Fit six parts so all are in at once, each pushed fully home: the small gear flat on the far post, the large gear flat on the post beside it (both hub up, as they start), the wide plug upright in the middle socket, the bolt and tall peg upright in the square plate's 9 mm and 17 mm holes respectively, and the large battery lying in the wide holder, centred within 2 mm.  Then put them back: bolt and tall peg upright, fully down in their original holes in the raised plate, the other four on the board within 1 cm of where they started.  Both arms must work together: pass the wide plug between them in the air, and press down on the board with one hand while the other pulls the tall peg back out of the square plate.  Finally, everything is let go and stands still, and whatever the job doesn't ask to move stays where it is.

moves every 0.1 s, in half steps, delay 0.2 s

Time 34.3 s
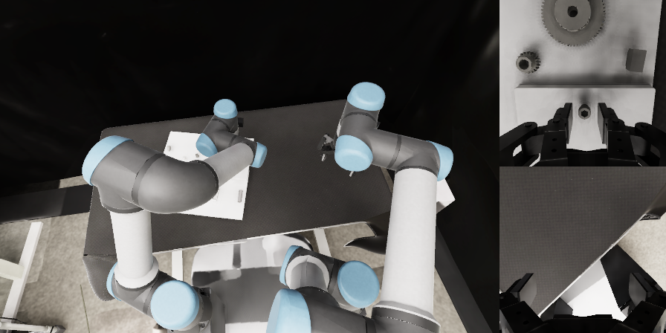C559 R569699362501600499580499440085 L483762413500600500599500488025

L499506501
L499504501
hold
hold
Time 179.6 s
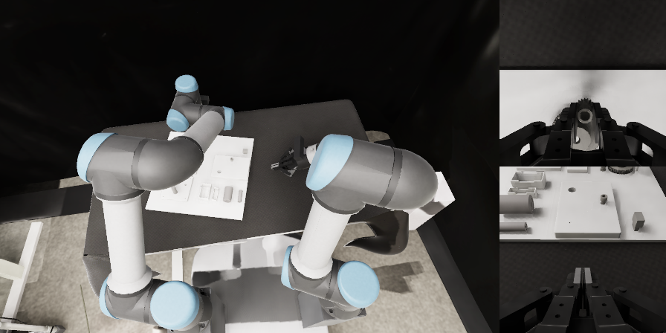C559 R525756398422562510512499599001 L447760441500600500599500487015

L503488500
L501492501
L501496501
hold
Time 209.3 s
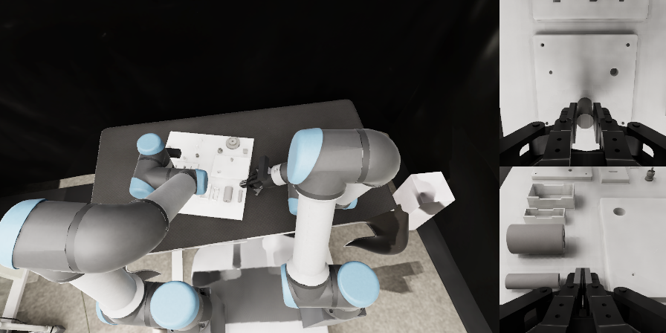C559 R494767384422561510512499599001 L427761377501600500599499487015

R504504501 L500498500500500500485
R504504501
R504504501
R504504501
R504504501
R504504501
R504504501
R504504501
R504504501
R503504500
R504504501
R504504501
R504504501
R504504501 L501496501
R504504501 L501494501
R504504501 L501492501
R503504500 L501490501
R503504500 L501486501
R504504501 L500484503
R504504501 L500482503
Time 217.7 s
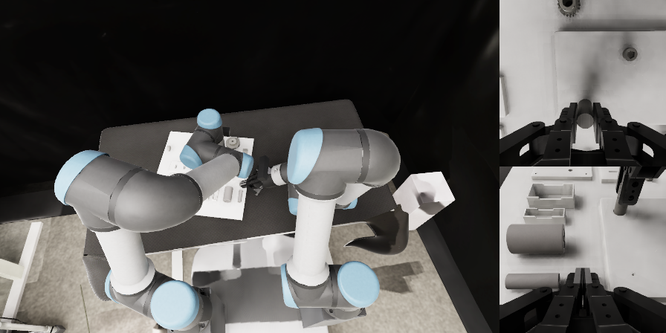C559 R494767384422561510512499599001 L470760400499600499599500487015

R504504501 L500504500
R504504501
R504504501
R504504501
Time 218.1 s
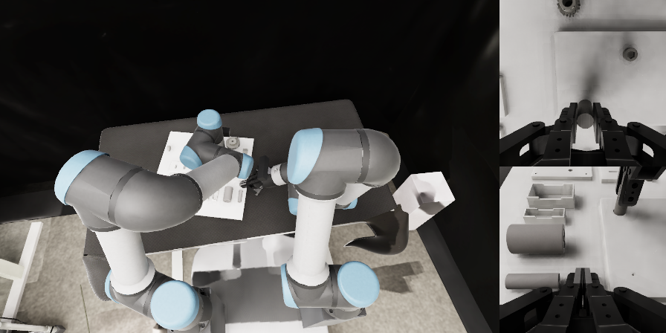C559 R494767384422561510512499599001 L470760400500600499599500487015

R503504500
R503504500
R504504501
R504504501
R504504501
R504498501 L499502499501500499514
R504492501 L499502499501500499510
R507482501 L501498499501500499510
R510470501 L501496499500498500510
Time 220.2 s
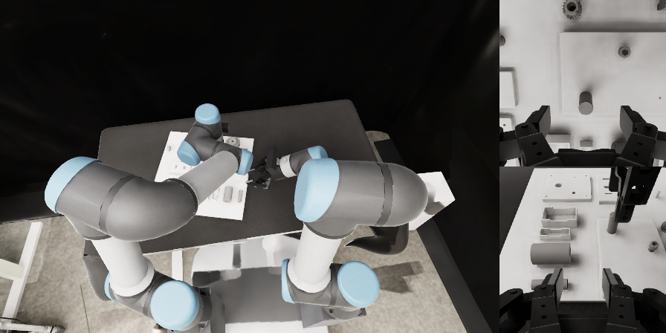C559 R501751383422562509512500599039 L470753400500600500599500488066

R503494503500500500540 L500478500501500499506
R501498501500500500529 L500480500
R500498503500500500515 L500480500
R499500501500500500506 L500482500
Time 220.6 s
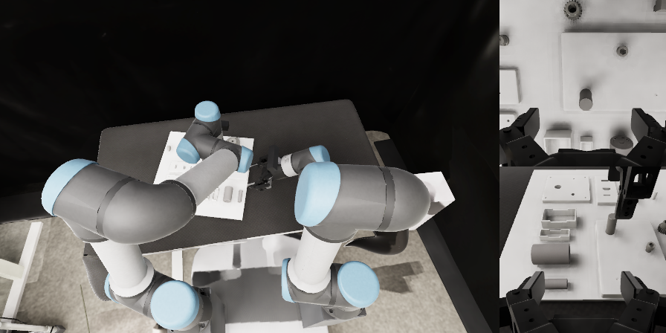C559 R502749383422562510512500599075 L470750400499600499599500488085

L500482500
L500484500
L500484500
L499486499
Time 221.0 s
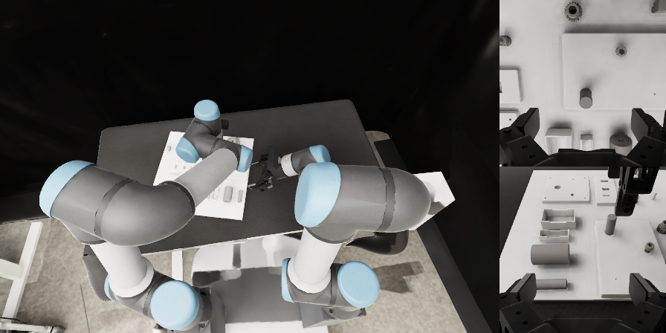C559 R502749383422562510512500599085 L470749400500600500599500488085

L499486499
L500486497
L501486499
L501484499
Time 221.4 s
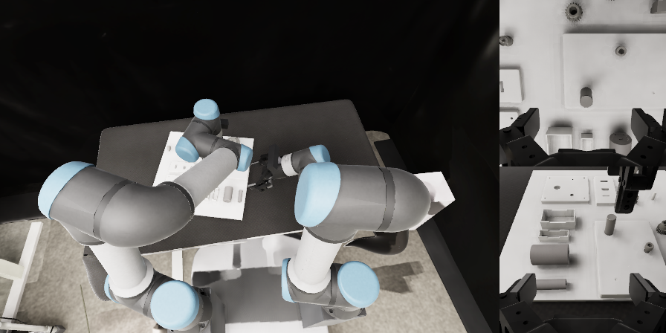C559 R502749383422562510512500599085 L469748400500600500599500488085

L500484500
L500486500
L500488500
L501490499
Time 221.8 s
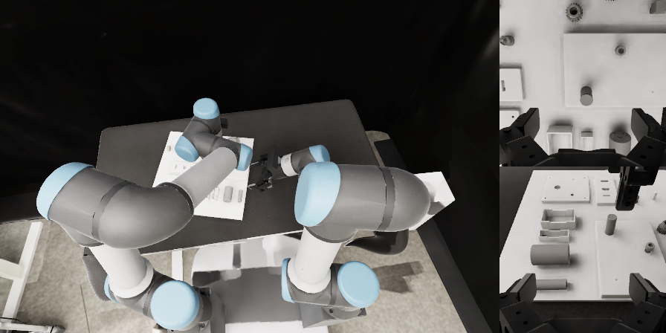C559 R502749383422562510512500599085 L469747400500600500599500488085

L501492499
L501492499
L501494499
hold
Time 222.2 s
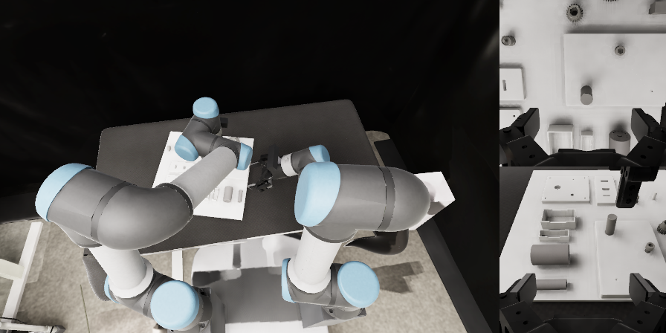C559 R502749383422562510512500599085 L469746400500600500599500488085

hold
hold
hold
hold
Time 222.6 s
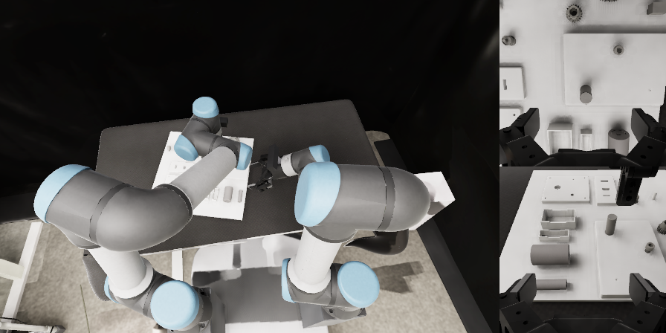C559 R502749383422562510512500599085 L470745400500600500599500488085

hold
hold
hold
hold
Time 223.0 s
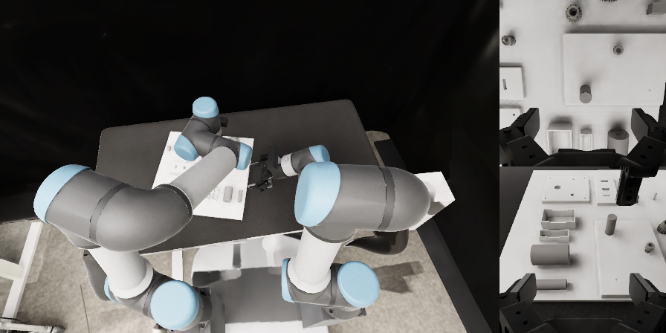C559 R502749383422562510512500599085 L470745400500600500599500488085

hold
hold
hold
hold
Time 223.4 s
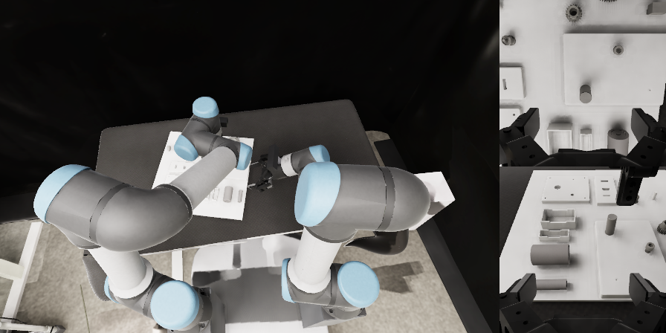C559 R502749383422562510512500599085 L470745400500600500599500488085

hold
hold
hold
hold
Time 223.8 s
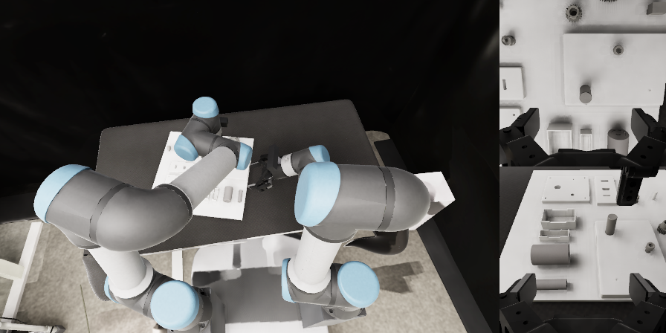C559 R502749383422562509512500599085 L470745400500600500599500488085

done
